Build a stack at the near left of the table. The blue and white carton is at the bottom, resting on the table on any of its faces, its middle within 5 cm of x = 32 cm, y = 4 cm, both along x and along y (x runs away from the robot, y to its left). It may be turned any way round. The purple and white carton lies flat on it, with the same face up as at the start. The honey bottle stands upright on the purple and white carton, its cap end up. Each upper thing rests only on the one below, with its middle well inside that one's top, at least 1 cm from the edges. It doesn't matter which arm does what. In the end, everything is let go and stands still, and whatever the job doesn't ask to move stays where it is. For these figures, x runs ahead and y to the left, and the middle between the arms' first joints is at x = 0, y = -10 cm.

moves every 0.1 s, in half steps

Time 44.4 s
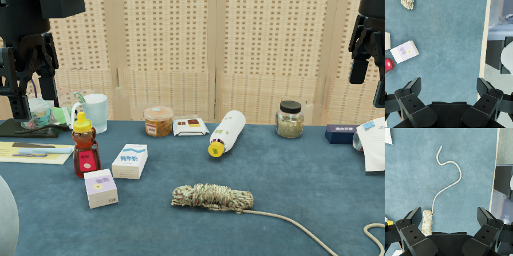C526 R567548372500600503496503400085e563466251 L443554371501600495496495400085e439465258

L510516523500512500500
L522532547500524500500
L522534547500520500500
L519530545500516500500
L517526545502518500500
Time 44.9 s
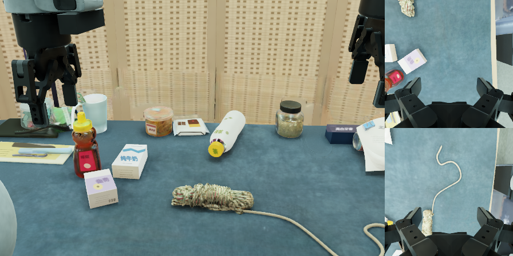C526 R567548372500600503496503400085e563466251 L447560381500600496480496402085e438461269

L526538556500520500500
L517530541498512500500
L515524539500512500500
L519524543502518500500
L528542558500520500500
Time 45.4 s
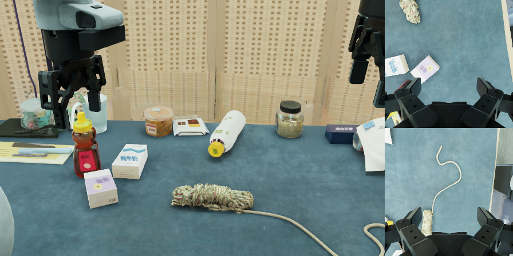C526 R567548372500600503496503400085e563466251 L453569392500600496465496406085e439458285

L519534543498512500500
L515524541500512500500
L517524543502518498500
L526540558502520500500
L519532541500512500500
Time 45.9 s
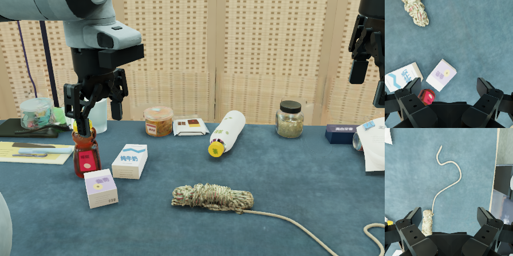C526 R567548372500600503496503400085e563466251 L458578404500600496452497412085e442459302

L519524539500514500500
L519524543500518500500
L527542560500520500500
L519534543500514500500
L517524537500516500500
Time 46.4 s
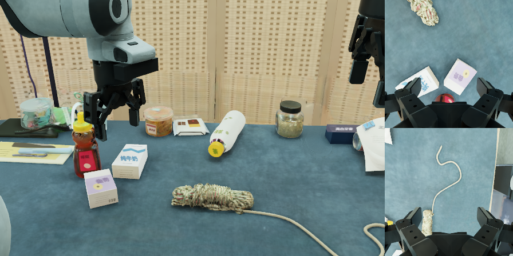C526 R567548372500600503496503400085e563466251 L463585414499600497440497420085e445462317

L519524543500522500500
L526540556500524500500
L527546560500528498500
L524536556502532498500
L517522539500522500500
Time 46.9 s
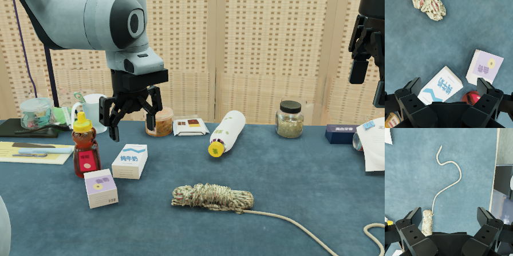C526 R567548372500600503496503400085e563466251 L469594427499600497422498437085e448468331

L517526537500524500500
L517528541500534500500
L518530551502536498500
L512532547500536498500
L505524540500538498500
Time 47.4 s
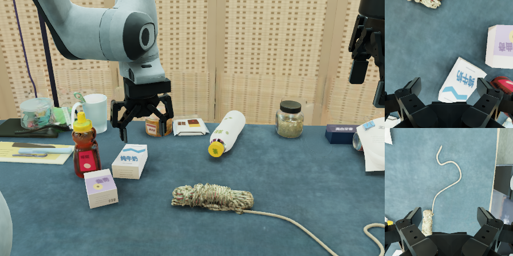C526 R567548372500600503496503400085e563466251 L473601437500600498407499464085e449475341

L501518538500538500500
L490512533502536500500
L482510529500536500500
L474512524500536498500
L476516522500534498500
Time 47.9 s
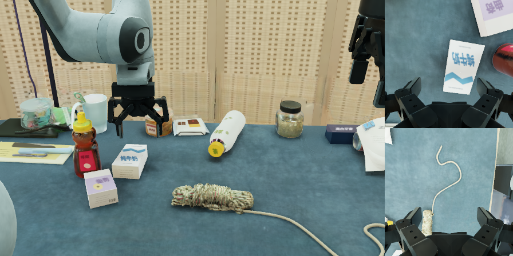C526 R567548372500600503496503400085e563466251 L468604445499600499400499498085e446479347

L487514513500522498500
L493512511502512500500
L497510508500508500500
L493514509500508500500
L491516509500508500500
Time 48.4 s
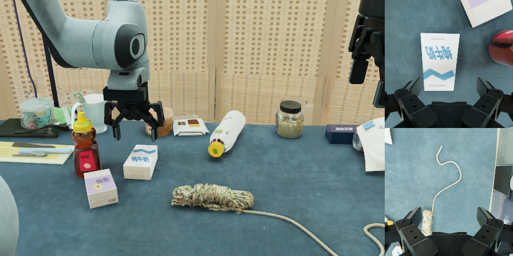C526 R567548372500600503496503400085e563466251 L466608447500600499400500509085e445482349

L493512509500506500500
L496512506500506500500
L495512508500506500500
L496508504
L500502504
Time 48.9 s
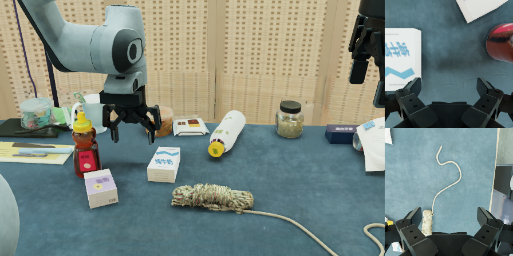C526 R567548372500600503496503400085e563466251 L464610448500600499401500513085e444483351

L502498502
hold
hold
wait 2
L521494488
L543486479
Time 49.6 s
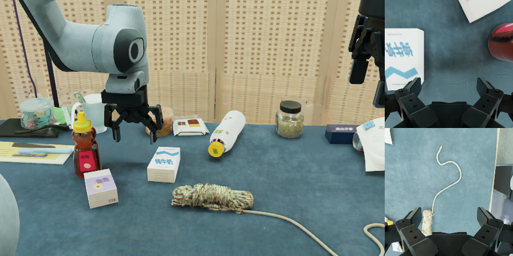C526 R567548372500600503496503400085e563466251 L467609447500600499401500513085e444483350

L562482467
L562482465500502500500
L534492477
L529500482
L533506482
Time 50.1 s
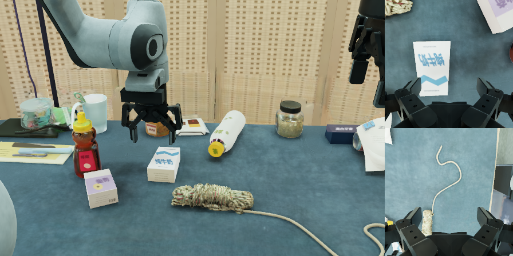C526 R567548372500600503496503400085e563466251 L479607441500600499401500514085e448480347

L543510479
L533512484
L512520493
L504530496
L504542500
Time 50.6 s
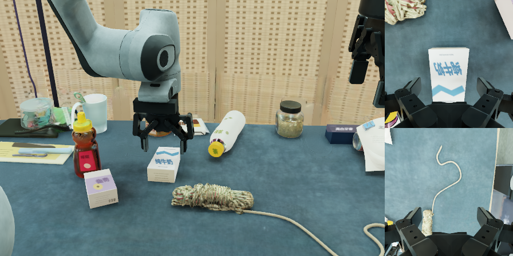C526 R567548372500600503496503400085e563466251 L485612437500600499401500515085e450481348

L502546502
L500542504
L500534504
L500522504502500500460
L500516502502500500460
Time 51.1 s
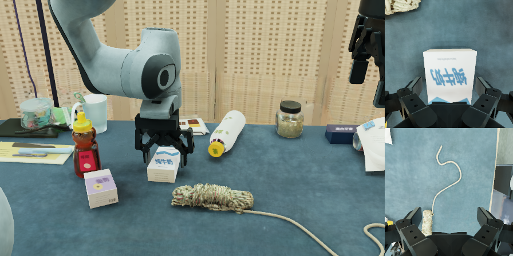C526 R567548372500600503496503400085e563466251 L485620437500600499401500515077e451485352

L500510502502500502460
L500504500500500502460
L500500502500500500460
L498500502500500500460
L500484502500500500460
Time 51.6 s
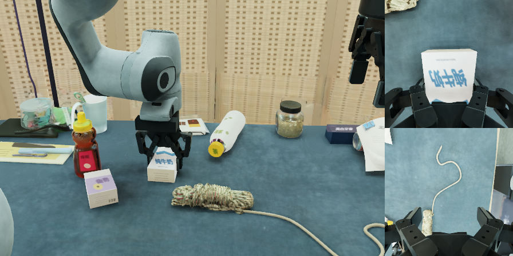C526 R567548372500600503496503400085e563466251 L485621438500600500401500515058e451485352

L502468502500500500460
L504444500
L504434498
L504442496
L504452496
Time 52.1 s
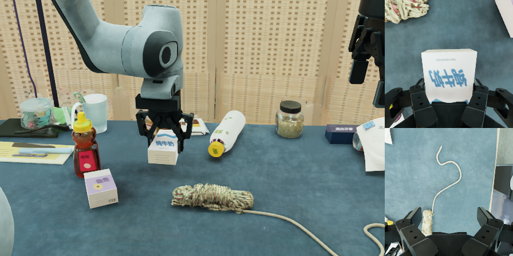C526 R567548372500600503496503400085e563466251 L486608438499600500401499515058e451480347

L502476498
L500492498
hold
hold
hold
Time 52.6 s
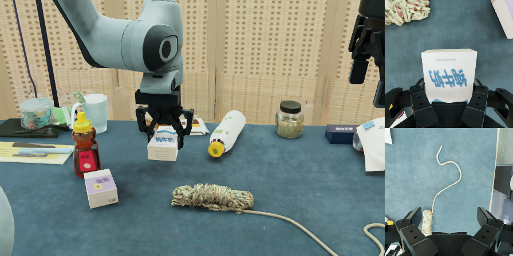C526 R567548372500600503496503400085e563466251 L486606438500600500401500515058e450478345

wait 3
L494498470500496500490
L486498441500490500490
L485498437500490500490
L486498441502492500490
L486500441502492500490
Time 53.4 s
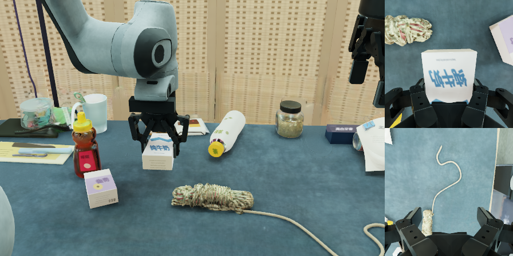C526 R567548372500600503496503400085e563466251 L483606425500600499400500508058e449473338

L480500425500492500490
L488496453
L489496459500494500490
L488500449502492500490
L480500423502490500490
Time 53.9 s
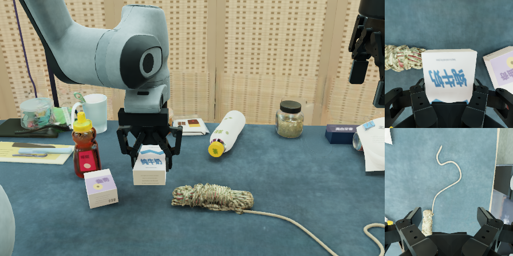C526 R567548372500600503496503400085e563466251 L479606410500600499400500502058e448467329

L488496453502494500490
L491496459500494500490
L488500451500490500490
L480500423500488500490
L488496453502494500490
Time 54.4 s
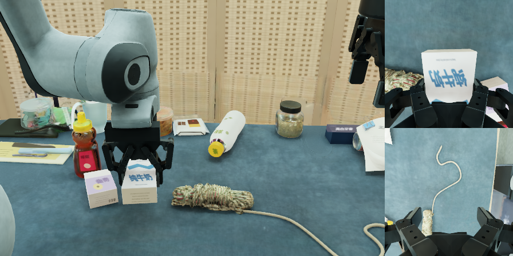C526 R567548372500600503496503400085e563466251 L475605396500600500400500494058e447462317

L491498459500492500490
L488502451500486500490
L480504423500484500490
L490498451502490500490
L493506458500486500490
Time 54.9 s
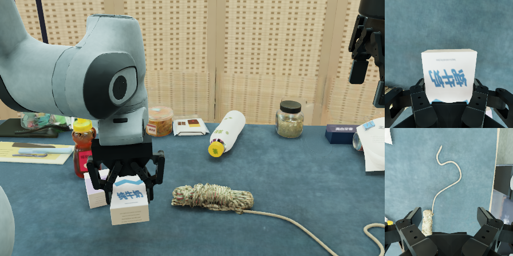C526 R567548372500600503496503400085e563466251 L472605383500600500401500483058e447460308

L490516453500478500490
L485522435500478500490
L490528449502480500490
L496532472502484500490
L499538484500486500490
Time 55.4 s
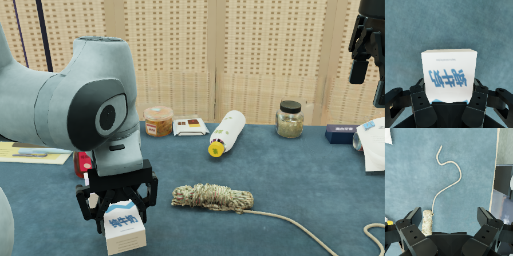C526 R567548372500600503496503400085e563466251 L469612372500600500406500466058e447459307

L497532486500488500490
L498524494
L500520498
L500518500
L500516502
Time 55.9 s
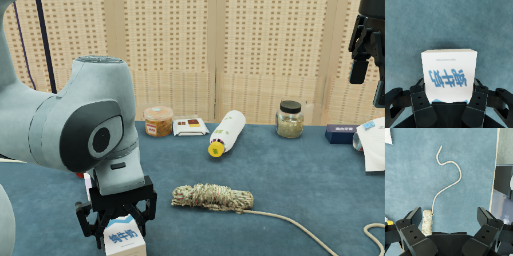C526 R567548372500600503496503400085e563466251 L469618370500600500407500463058e447461314

L500514504
L500516502
L500516502
L500510502
L502504502
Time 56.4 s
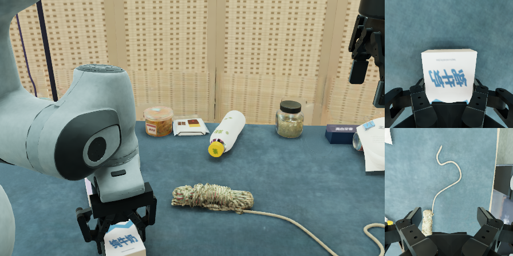C526 R567548372500600503496503400085e563466251 L469621370500600500407500463058e447463319

hold
hold
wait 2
L500498500500500500527
L500496500500500500527
L500494500500500500527
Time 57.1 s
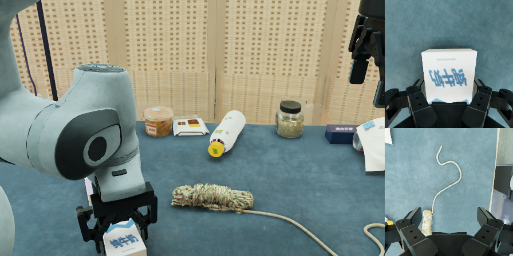C526 R567548372500600503496503400085e563466251 L469621371500600500407500462069e447462317

L500492500500500500521
L500472498500500500511
L498454496
L493426509
L488416521
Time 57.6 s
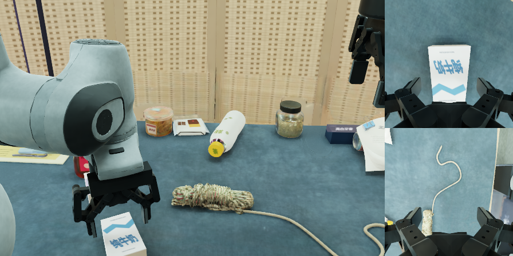C526 R567548372500600503496503400085e563466251 L469610372500600501407500462085e447459306

L479442546
L472474556
L467496565
L479496542
L483494541
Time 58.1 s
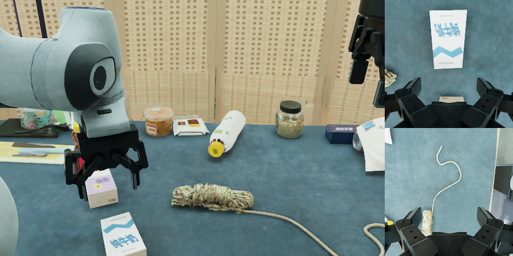C526 R567548372500600503496503400085e563466251 L463603386500600500407500462085e445459306

L479502548
L467504569
L477504546
L483504541
L481504548
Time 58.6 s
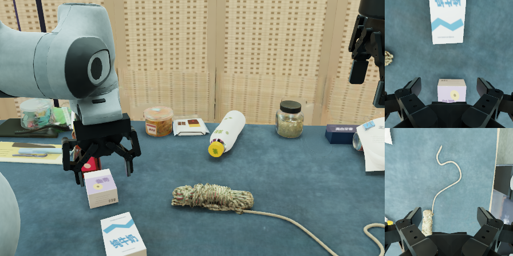C526 R567548372500600503496503400085e563466251 L457603398500600500407500462085e443461314

L471508562
L477508546
L488512529
L492514523
L490520523
